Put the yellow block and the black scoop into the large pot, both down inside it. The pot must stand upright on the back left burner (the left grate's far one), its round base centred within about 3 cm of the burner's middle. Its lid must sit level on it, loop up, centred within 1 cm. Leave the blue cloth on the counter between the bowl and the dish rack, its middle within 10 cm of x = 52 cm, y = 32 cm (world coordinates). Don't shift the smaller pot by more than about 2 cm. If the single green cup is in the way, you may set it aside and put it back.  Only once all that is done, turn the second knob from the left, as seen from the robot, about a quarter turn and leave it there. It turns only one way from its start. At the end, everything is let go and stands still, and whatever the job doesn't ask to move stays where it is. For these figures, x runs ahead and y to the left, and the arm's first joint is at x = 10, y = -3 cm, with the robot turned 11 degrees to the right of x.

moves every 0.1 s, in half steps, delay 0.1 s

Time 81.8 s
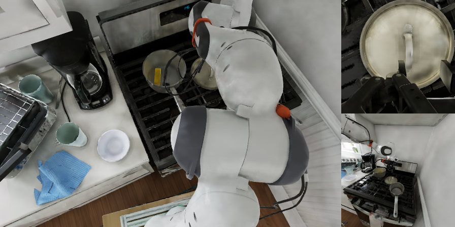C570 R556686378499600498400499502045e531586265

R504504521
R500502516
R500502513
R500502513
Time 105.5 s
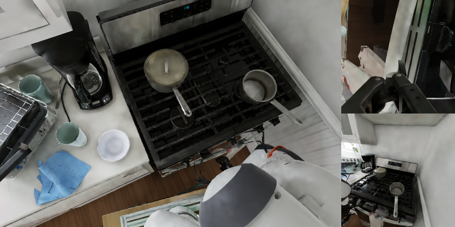C570 R561731274474584548451446569059e535570229

R490488503502502501515
R490488503502502501506
R492488504
R493490502
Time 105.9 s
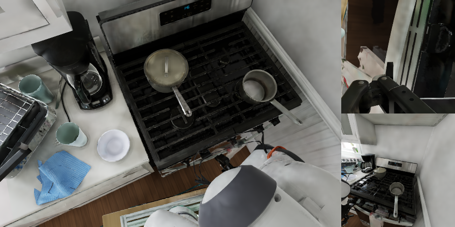C570 R560730274474584548452446569070e535569228

R496494502
R497498500
hold
hold
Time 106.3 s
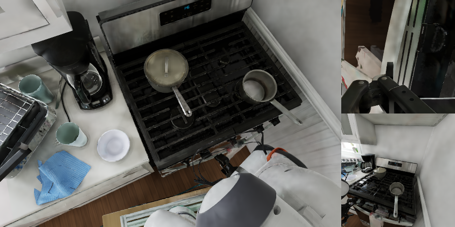C570 R560729274475583549452445569070e534569227

hold
hold
hold
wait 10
R502500504
